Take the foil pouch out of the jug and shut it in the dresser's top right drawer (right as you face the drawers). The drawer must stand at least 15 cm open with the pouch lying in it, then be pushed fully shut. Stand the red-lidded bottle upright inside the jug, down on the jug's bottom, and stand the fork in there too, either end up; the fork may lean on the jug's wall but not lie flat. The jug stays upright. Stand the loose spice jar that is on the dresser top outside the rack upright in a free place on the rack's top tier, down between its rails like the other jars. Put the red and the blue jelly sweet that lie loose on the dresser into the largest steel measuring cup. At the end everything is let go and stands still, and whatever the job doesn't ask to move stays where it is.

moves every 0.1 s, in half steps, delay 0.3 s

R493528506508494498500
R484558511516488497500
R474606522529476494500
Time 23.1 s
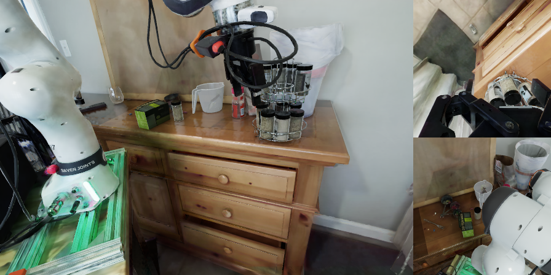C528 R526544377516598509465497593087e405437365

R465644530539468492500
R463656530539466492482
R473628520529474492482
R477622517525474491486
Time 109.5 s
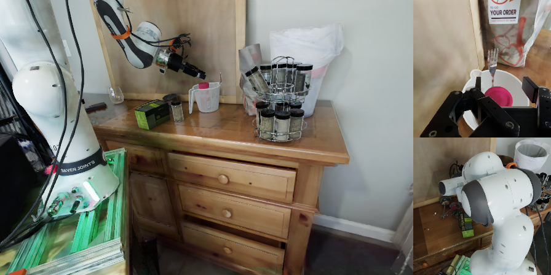C528 R494545487581558502501501400065e414440391

R439490453509502551500
R441500461508502549500
R447498470509500543500
R440504467509502545500
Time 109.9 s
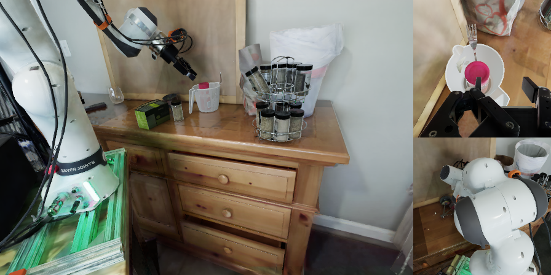C528 R484544478560580497494501400065e404438383

R429512462509504553500
R419522453507506564500
R414526450508506570500
R428520460509504562500
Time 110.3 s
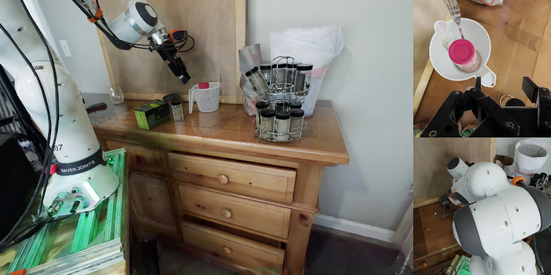C528 R475547472539592497490501401065e400437378

R443516471510502549500
R465504487508500531500
R478494501510498516500
R487488509508496509500
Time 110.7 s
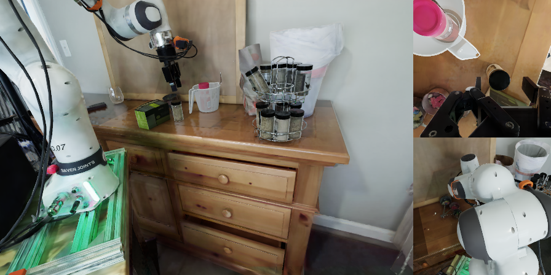C528 R464552464507600496484497401065e400437375

R492486512509496504500
R494486511509496504500
R498486511509496502500
R500486508507498503500
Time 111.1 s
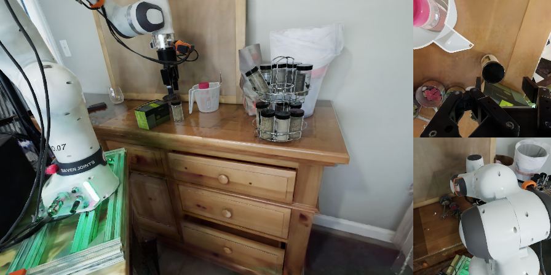C528 R462553462501600496484496401065e400437374

R501488506
R501494504
hold
hold
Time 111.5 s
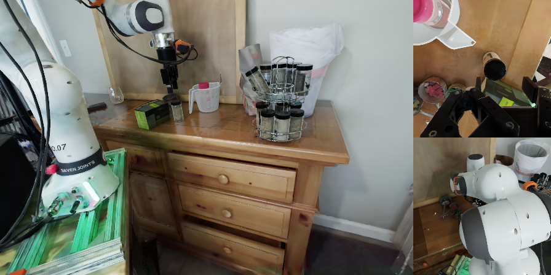C528 R462552463500600499485499401065e400437373

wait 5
R502524502
R505546503
R507568507
R508584509
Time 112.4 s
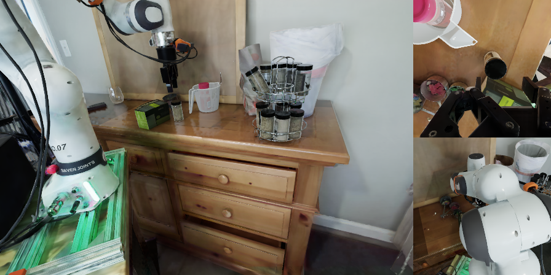C528 R461552463500600500485500401065e400437373

R508578509
R507566507
R507552507
R509544506
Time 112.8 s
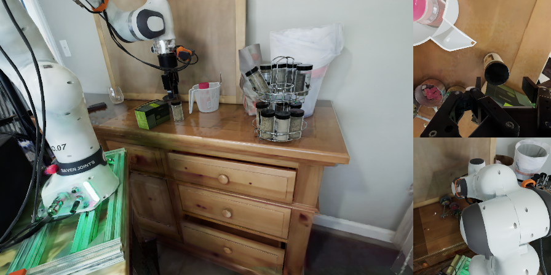C528 R461561463499600500485500401065e403437376

R509530506
R509518504
R509510504
R509506504499498494500
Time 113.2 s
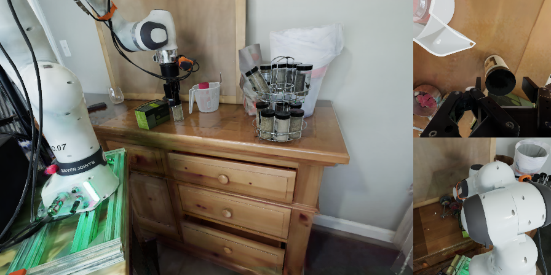C528 R461568463498600500485500401065e407437380

R509504504499498494500
R509504504499500494500
R507504503
R505504503
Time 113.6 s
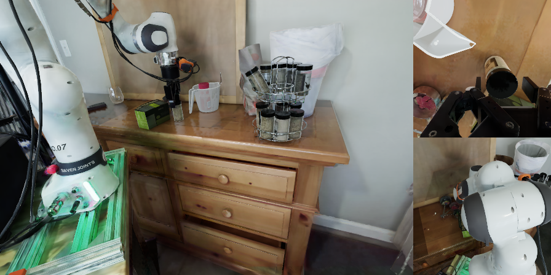C528 R461568464498600500485500401065e408437381

R502504502
hold
hold
hold
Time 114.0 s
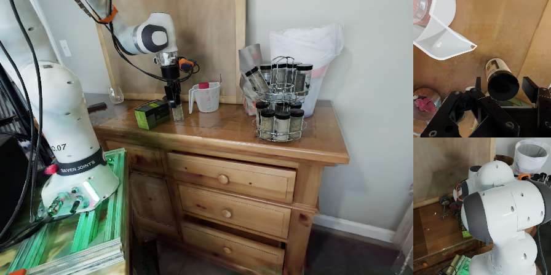C528 R462569464500600500485500401065e408437381

R504498499
hold
hold
hold
hold
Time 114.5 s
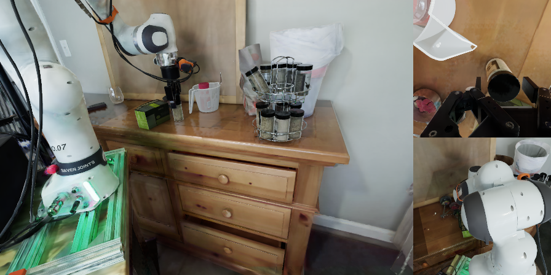C528 R462569464500600500485500401065e408438381

hold
R500498502500498500460
R500498502500498500460
R500498502500498500460
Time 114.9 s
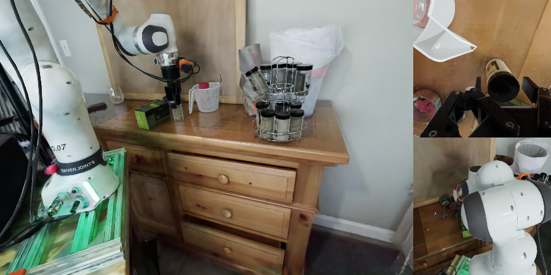C528 R462569464500600500485500401065e408438381

R500498500500498500460
R500500500500500500460
R500500500500500500460
R500500500500500500460
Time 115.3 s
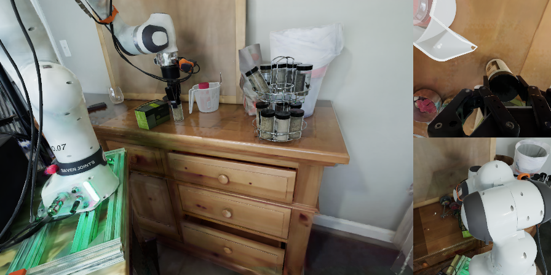C528 R462569464500600500485500401045e408438381

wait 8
R502478498
R503458495
R521436471500512500490
R537418443498522500490
R561404410500538502490
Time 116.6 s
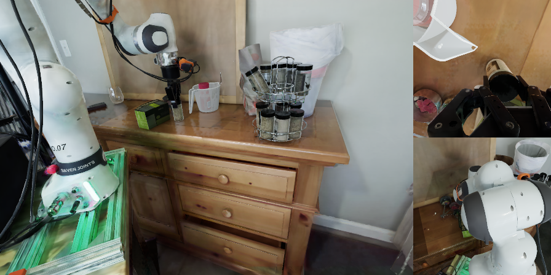C528 R463568465501600500485500401045e407437380

R577396386500550502490
R582394373500558502490
R582394371502560502490
R580396373502562502490
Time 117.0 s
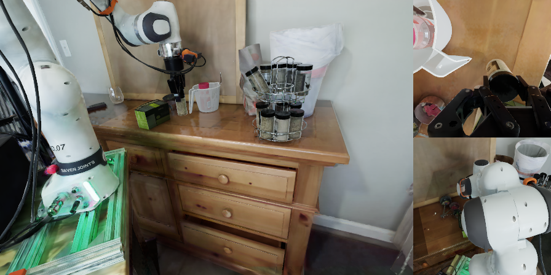C528 R470559458501600499475499403045e404437376

R578398374500562502490
R581402375500564502490
R585406378500566502490
R590410379501568504490
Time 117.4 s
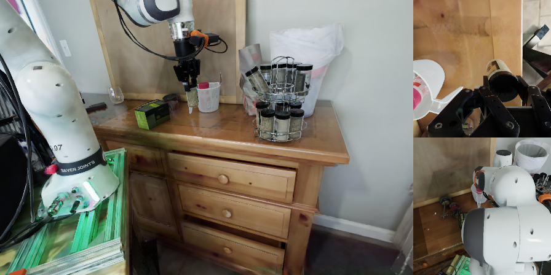C528 R485545439501600500447501415045e397437368

R592414381499570504490
R601422383499562504490
R608430388499554504490
R623448395499554506490
